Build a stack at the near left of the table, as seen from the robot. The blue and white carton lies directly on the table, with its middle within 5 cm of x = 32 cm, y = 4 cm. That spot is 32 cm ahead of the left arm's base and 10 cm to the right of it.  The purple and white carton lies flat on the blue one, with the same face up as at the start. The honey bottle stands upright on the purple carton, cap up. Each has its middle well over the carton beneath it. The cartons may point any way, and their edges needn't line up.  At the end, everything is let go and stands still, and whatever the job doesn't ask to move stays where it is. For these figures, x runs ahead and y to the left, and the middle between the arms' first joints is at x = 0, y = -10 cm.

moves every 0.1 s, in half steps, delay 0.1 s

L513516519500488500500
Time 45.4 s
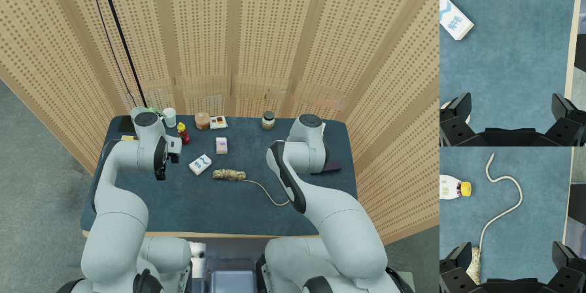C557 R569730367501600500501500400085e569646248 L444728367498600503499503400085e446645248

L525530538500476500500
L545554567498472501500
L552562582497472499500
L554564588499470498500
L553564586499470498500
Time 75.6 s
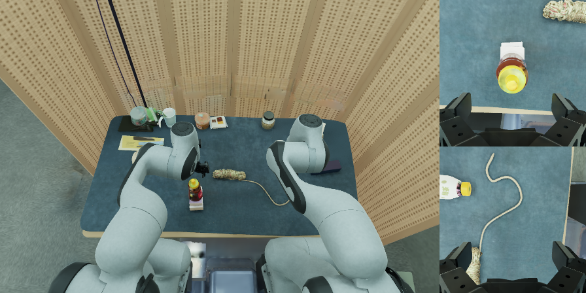C557 R569730367501600500501500400085e569646248 L471737363500600500600500504085e444645250

hold
hold
hold
hold
hold
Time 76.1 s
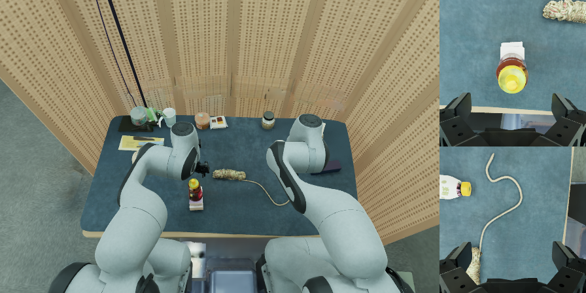C557 R569730367501600500501500400085e569646248 L471737363500600500600500504085e444645250

done
